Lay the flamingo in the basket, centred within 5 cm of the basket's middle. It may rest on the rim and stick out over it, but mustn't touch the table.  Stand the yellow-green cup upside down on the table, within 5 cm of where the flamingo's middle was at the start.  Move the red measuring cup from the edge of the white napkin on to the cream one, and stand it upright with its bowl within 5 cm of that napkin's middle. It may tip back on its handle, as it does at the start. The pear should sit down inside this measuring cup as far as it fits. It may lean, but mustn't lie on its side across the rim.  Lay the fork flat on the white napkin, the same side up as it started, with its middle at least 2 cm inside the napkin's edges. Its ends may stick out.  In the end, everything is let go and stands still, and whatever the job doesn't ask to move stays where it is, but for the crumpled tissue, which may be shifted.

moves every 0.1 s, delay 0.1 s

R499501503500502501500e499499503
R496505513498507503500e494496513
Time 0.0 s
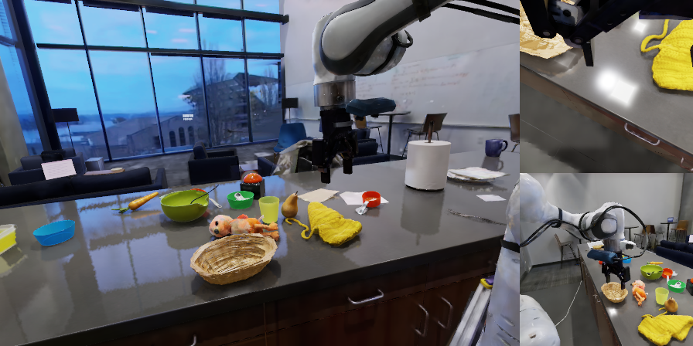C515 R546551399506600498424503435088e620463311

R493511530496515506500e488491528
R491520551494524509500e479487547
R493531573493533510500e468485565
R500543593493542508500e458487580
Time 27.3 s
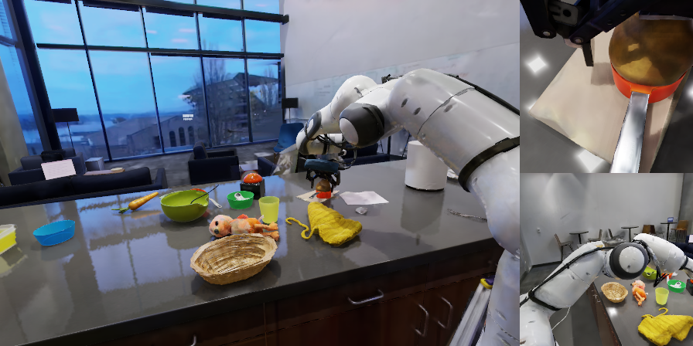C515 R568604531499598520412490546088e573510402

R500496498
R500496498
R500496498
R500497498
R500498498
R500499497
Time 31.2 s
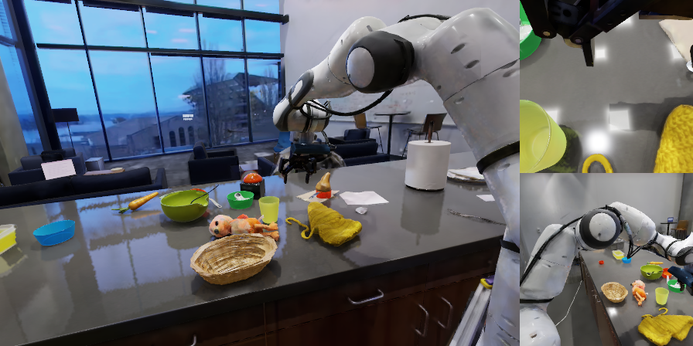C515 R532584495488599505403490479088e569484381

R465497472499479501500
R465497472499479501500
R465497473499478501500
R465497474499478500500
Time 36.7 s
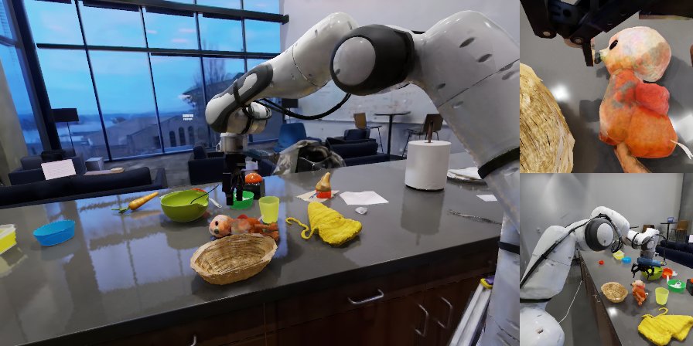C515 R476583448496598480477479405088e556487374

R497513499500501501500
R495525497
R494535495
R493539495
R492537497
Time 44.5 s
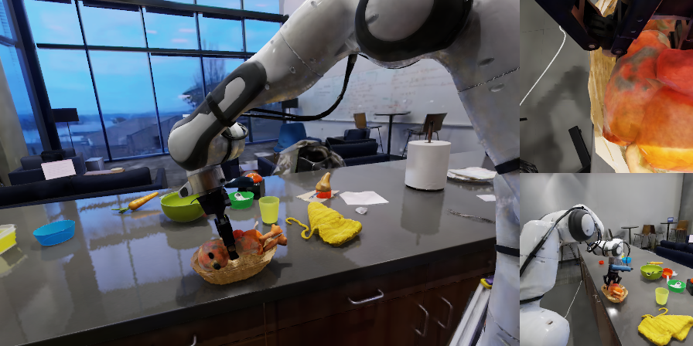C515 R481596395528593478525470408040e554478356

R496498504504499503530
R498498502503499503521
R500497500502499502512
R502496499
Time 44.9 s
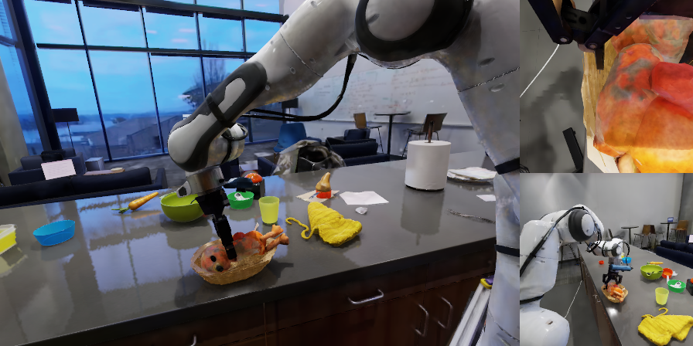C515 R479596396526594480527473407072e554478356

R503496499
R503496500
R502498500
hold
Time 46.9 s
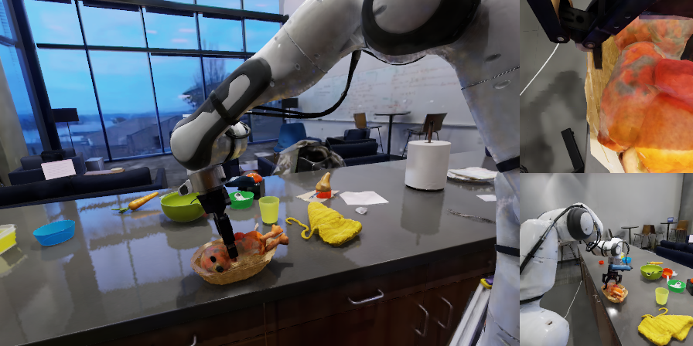C515 R480595395525595481527474407074e556477356

hold
hold
hold
hold
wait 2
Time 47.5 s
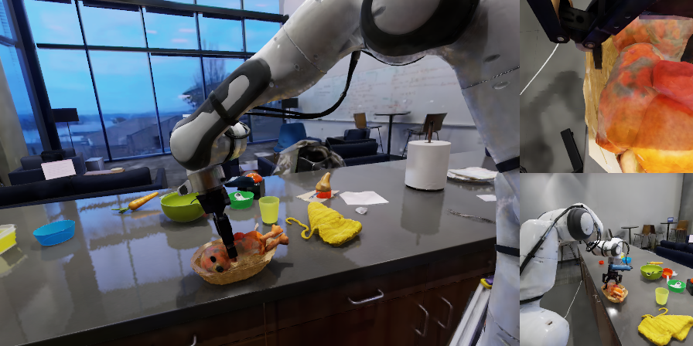C515 R479595396525595481527474407074e556477356

hold
R499491501
R497483503
R494469506
R493459507500501499500
R496457513501508501514
R499458518502514502514
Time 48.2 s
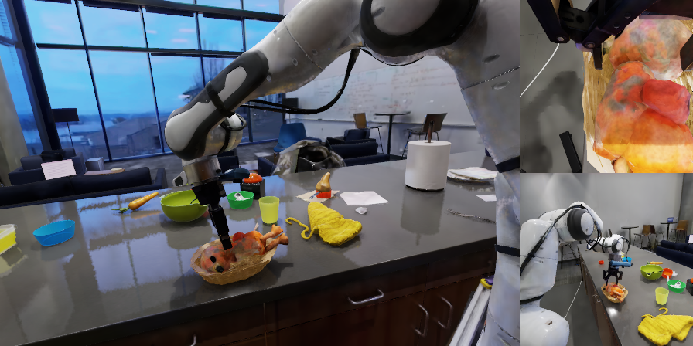C515 R476589398524595482526475407075e556477356

R506469521502520504512
R511478520502524505500
R513487518502526507500
R512493517503527508500
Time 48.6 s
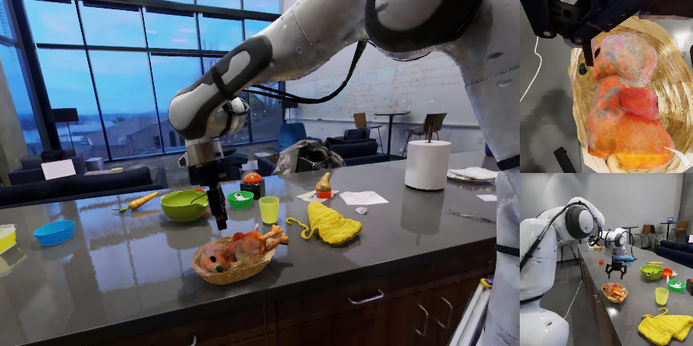C515 R475580405517597482509480402088e558475356

R514497514504528508500
R515498513504528508500
R516497512505528508500
R516496512505528508500
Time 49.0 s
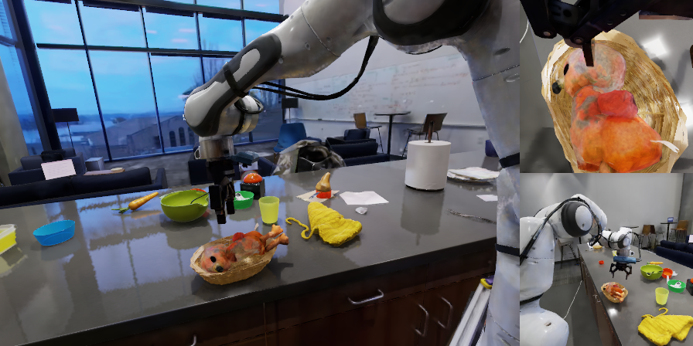C515 R476580413506599484484485402088e562473356

R517496512505528507500
R517496512505528507500
R517497512506527506500
R516497512506527506500
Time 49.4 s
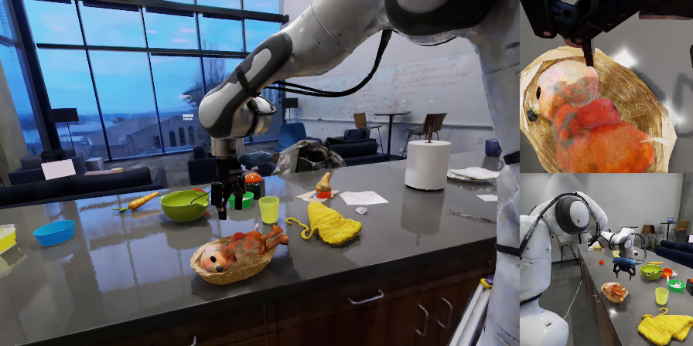C515 R477580420497600491459490410088e566471355

R516497512507527505500
R516497512507527505500
R517498513508527504500
R518498513508527503500
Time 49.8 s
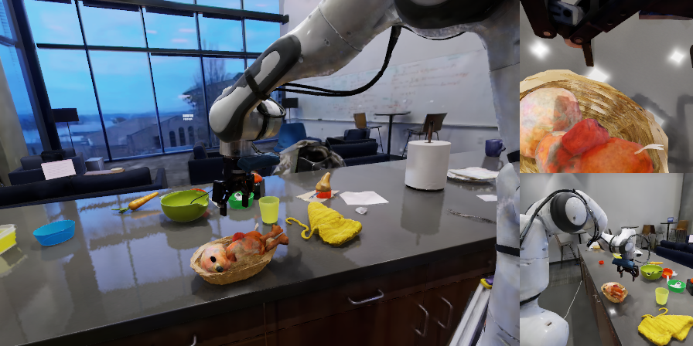C515 R479580426491600500436494424088e568469354

R518498514508527502500
R518498514508527502500
R518498514509526502500
R518499514509526501500
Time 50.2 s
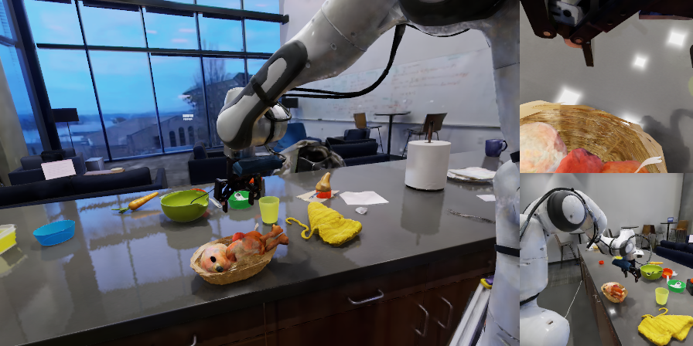C515 R481581433490599511417498444088e569468353

R517499514509526501500
R517499515508527501500
R516500516508527501500
R515501517509526500500
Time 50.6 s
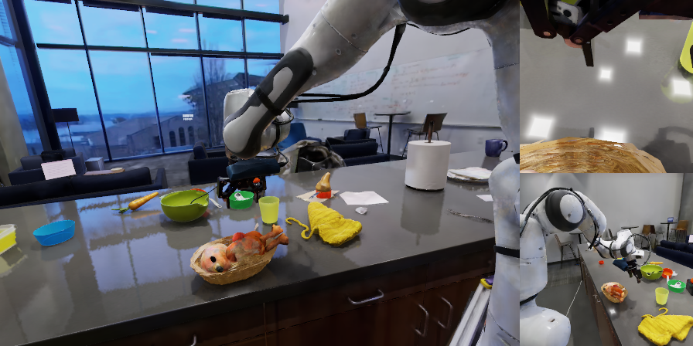C515 R484580439494597522405502468088e569468352

R514503518509526499500
R513505520509526499500
R511505522509526498500
R510504524509527498500
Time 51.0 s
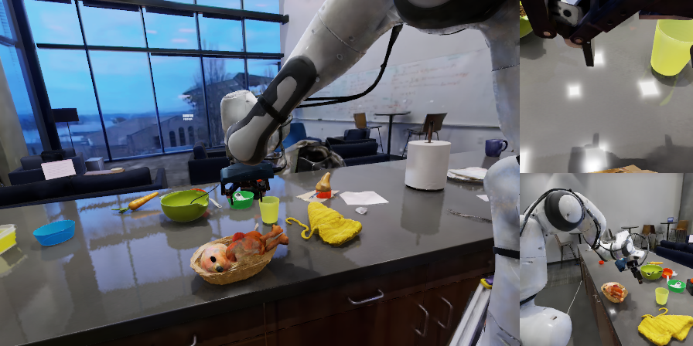C515 R487580444502595531400503495088e567469351

R511503524509527496500
R512502524509527495500
R512502524509527494500
R512501525509527494500
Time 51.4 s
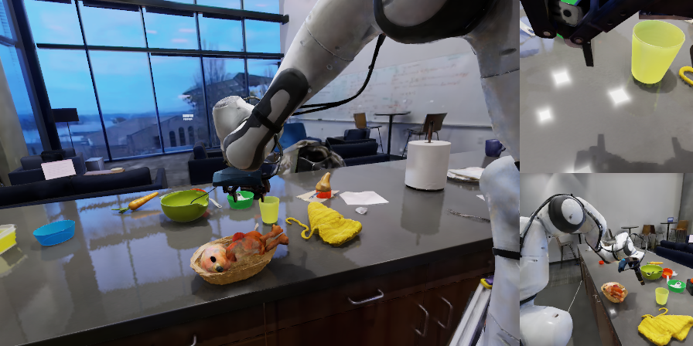C515 R489582450512592538402503522088e561472351

R512501525509527494500
R512501526509527494500
R512500526509528493500
R511500525509528493500
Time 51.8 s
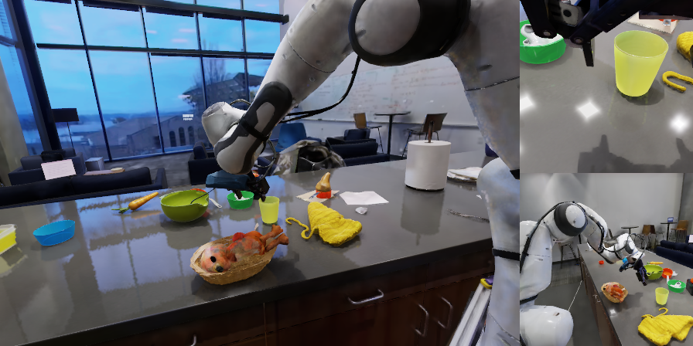C515 R492582457525588540412504547088e553478352

R508500518506520495500
R506501515505518496500
R506501513504517496500
R508499512504517496500
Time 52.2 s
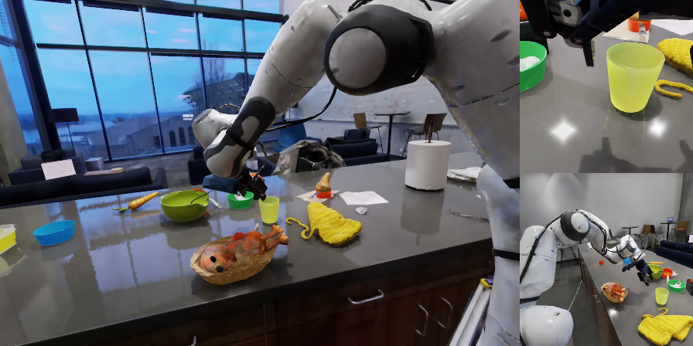C515 R494583463537584541424502565088e546484354

R506499509502513497500
R505500508502512497500
R506500508501512498500
R507500509502513498500
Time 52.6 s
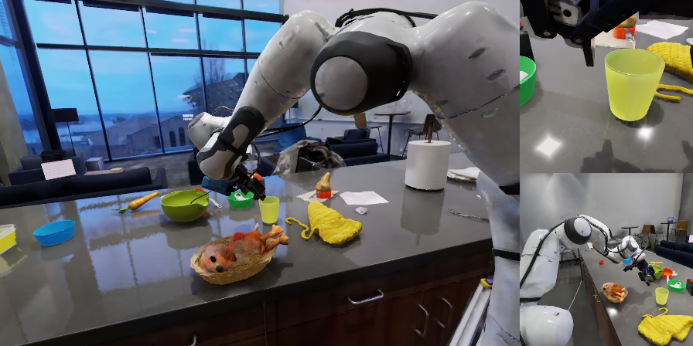C515 R494583465544581539433501574088e542490355

R508500510502513498500
R507500509501512498500
R506500506500509498500
R504500504499506499500
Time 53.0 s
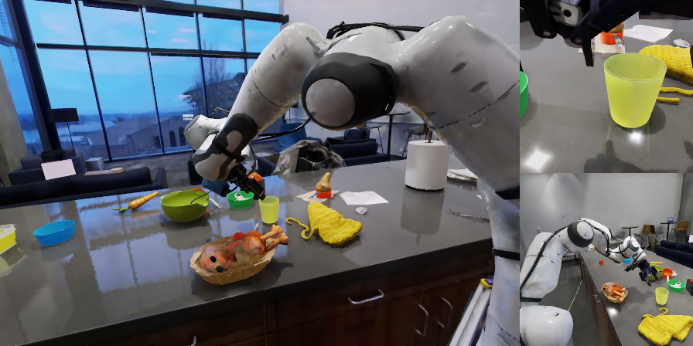C515 R495583468549579537441499581088e539494357

R504500501498503499500
R504499500498503499500
R505499499497502500500
R506498499497502500500
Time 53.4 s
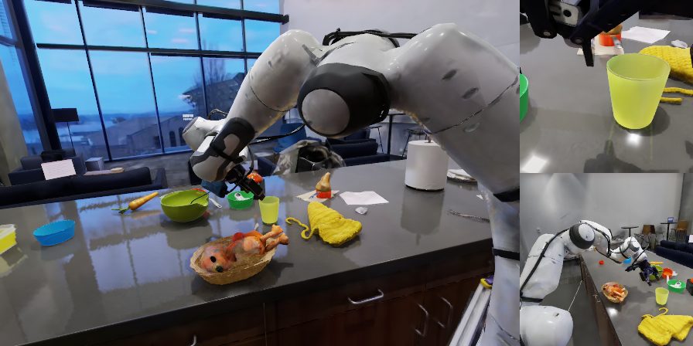C515 R495583469550578537443498582088e538496358

R505499499
R504499500
hold
hold
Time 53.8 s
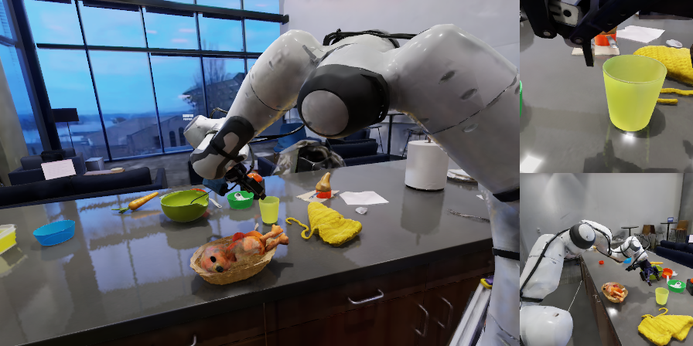C515 R496583469551579535445499583088e538496358

hold
hold
hold
hold
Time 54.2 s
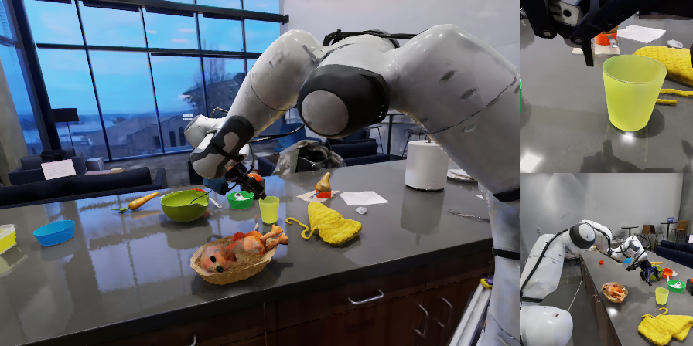C515 R497583469551579534444500583088e538496358

R506510503
R513520507
R518529511
R520533513
R518531513
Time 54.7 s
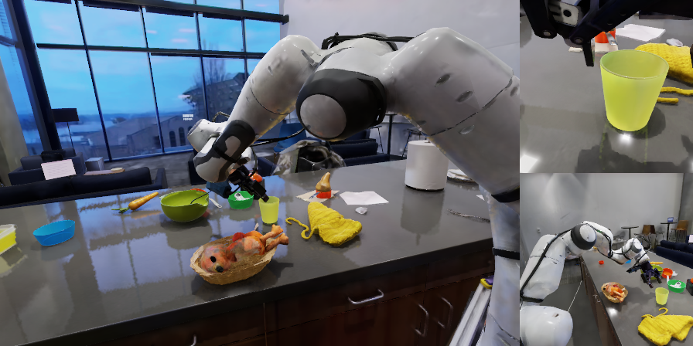C515 R500587470552578533445502583088e538497359

R515526510
R511521508
R508517505
R506514504
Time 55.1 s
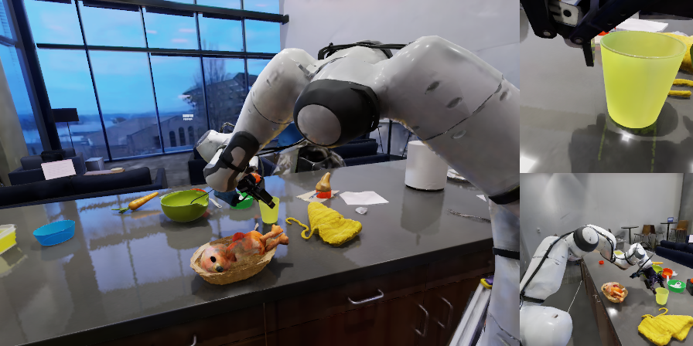C515 R504594474553578533445502583088e537500361

R505512503
R505511503
R505511503
R505512503
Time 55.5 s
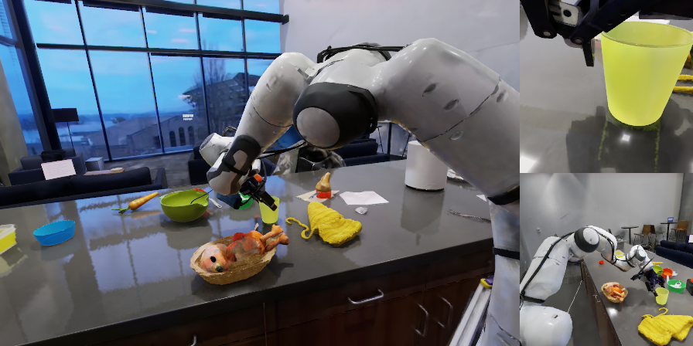C515 R506597475553578533445502583088e537501362

R505511503
R503509502
R502507501
R500505500501499502460
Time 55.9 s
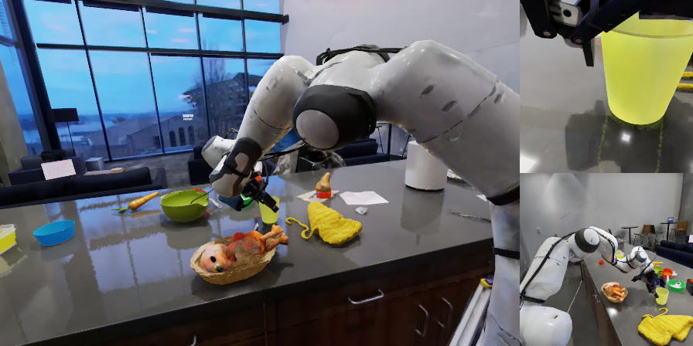C515 R507599476553578533445502583088e537501362

R500504500501499502460
R500504500501499502460
R500504500501499502460
R500504499501499502460
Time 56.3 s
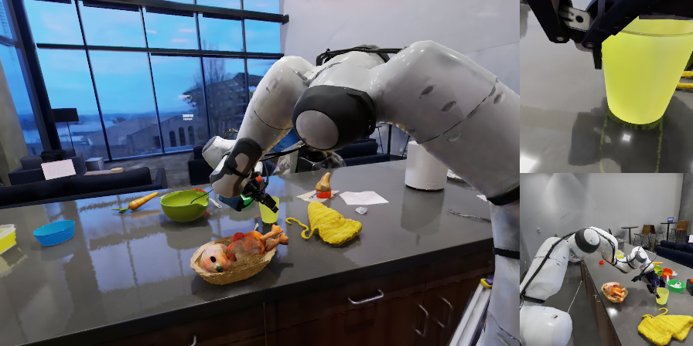C515 R507599476553578534445501583075e537501363

R501504498500499502460
R501504496500499501460
R501504495
R501504495
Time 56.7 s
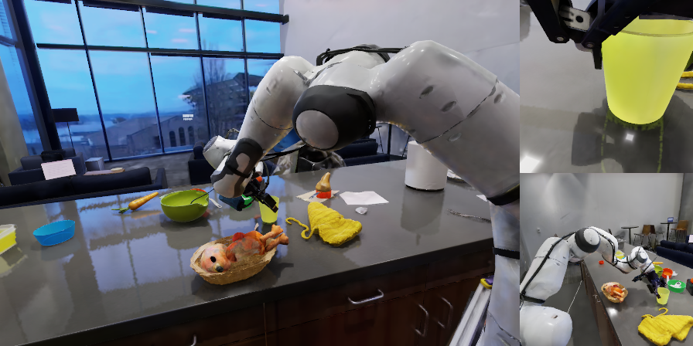C515 R507599477552578535444500583075e537501363

R501504495
R501504495
R501504495
R501504495
R501504495
R501504495
R501504495
R501504495
R501504495
R501504495
R500501494497500505490
R498498493494500509490
R495495490489500516490
R492491487486500521490
R488490483483500524490
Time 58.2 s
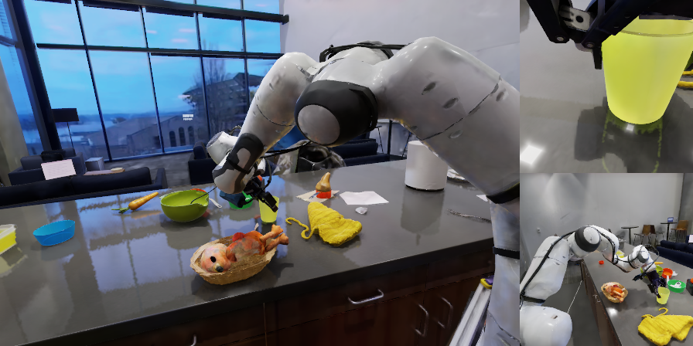C515 R507599477546583531444500583075e539499364

R484489479482499526490
R481489475482499526490
R479489474483499526490
R477491472483499525490
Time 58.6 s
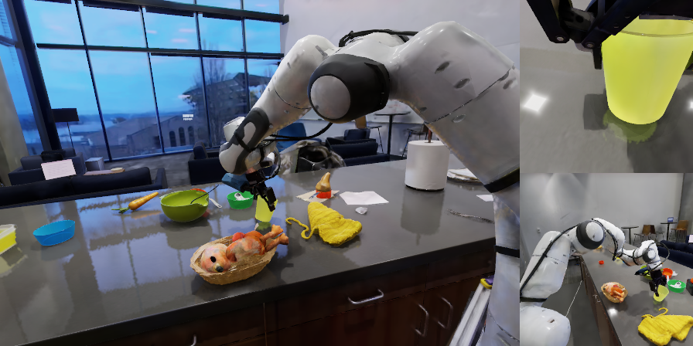C515 R503598474524596516445500583075e547492368

R476492471483499525490
R475494471484499525490
R475495472484499525490
R476497472484499525490
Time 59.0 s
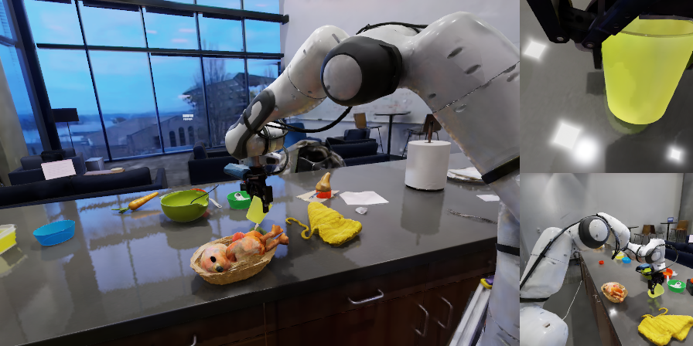C515 R496597468500600499445500583075e553488372

R477498472484499524490
R478499473484499524490
R479500474484499524490
R481501475483499524490
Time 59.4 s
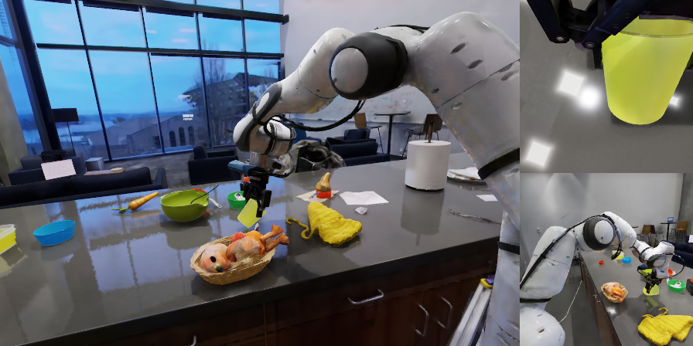C515 R489599463475596485445499583075e558488376

R484502476483498523490
R488500481487498517490
R490503485488498515490
R490503487489498513490
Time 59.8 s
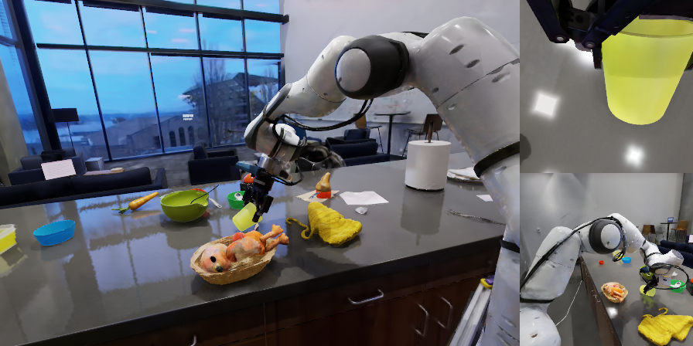C515 R485601458456586473445499584075e563489381

R490504487489498513490
R491504490490498512490
R492503492491498510490
R492504493492498509490
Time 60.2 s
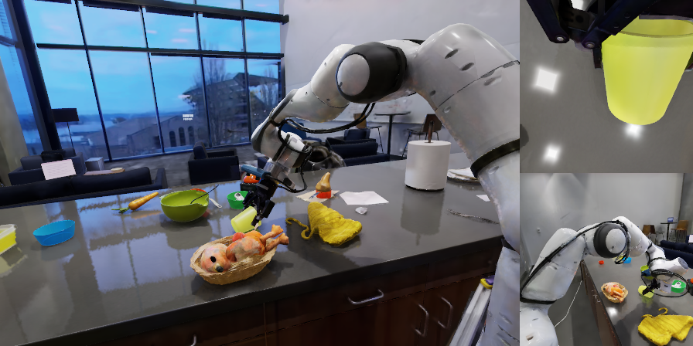C515 R484603456447578467446499584075e564491385

R492505494493498508490
R492504495494497506490
R493502495495497504490
R494502496496497502514
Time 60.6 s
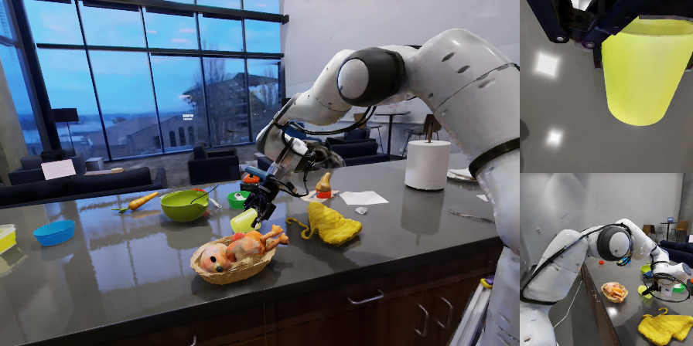C515 R483604456442572463446498584075e566493387

R494502496497498501514
R494502496497498501514
R494501496497498501509
R495499497497498501500
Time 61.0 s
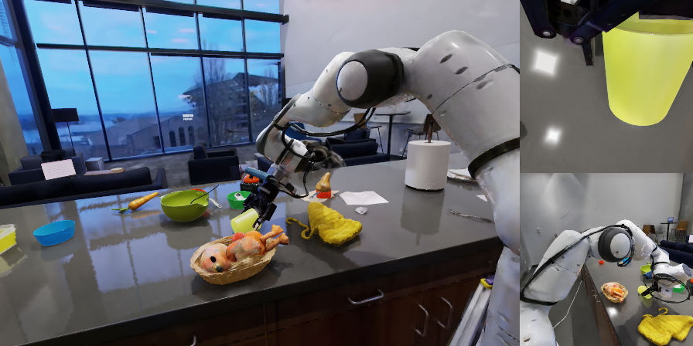C515 R483605455442572462445499583088e566494388

R498497500
R500496501
R501497501
R501498499
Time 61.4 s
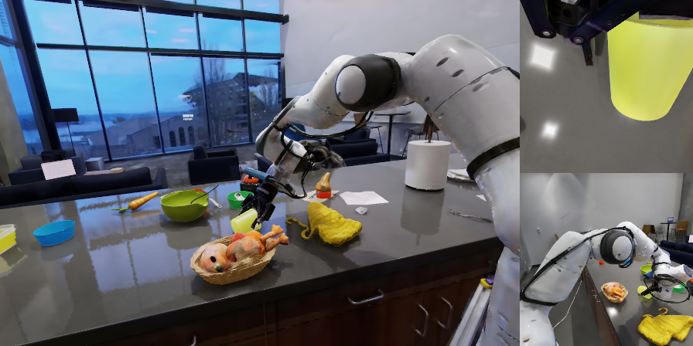C515 R482605455441570460444500583088e565495389

R501500498
R501501498
R501501498
R501501499
R501500499
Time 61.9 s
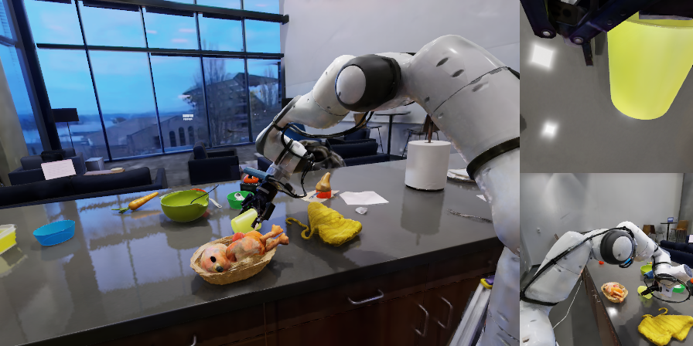C515 R482605455441570460443500582088e566495389

hold
hold
hold
R501500500503501496500
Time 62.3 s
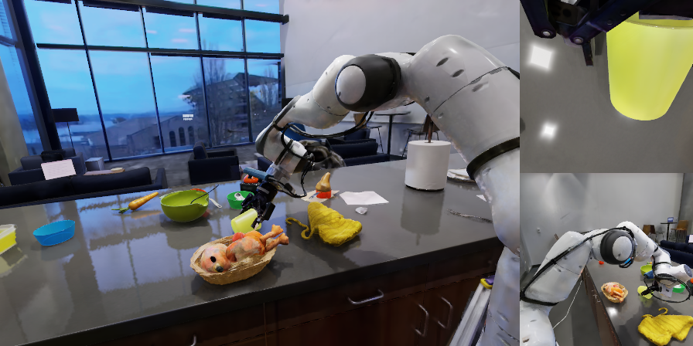C515 R482605455442570459444501583088e565495389

R502499500506500492500
R502499501511500486500
R501497501515501481500
R501495500517501478500
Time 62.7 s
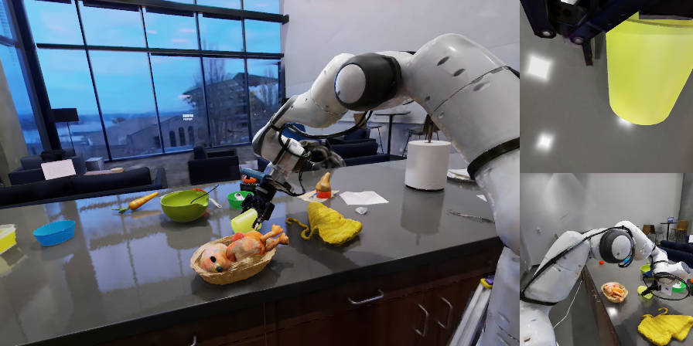C515 R482606455448576462443502582088e564494387

R503493498517501477500
R505494498517501476500
R508495499518502477500
R508496499518502477500
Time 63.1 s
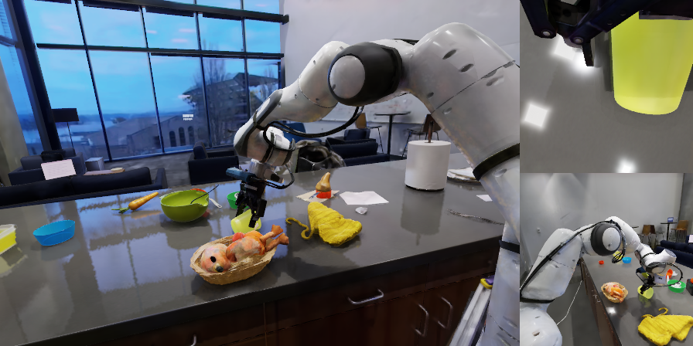C515 R481605455468592475443502582088e558491379

R508497499518501478500
R507497499517501478500
R506497499517500478500
R505498501517500478500
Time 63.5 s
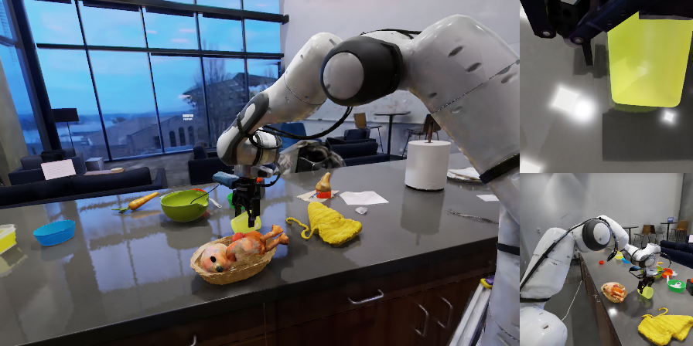C515 R482605455492599492444502583088e551490371

R504500502517500478500
R503503503517500478500
R502504504516500477500
R501503505516499477500
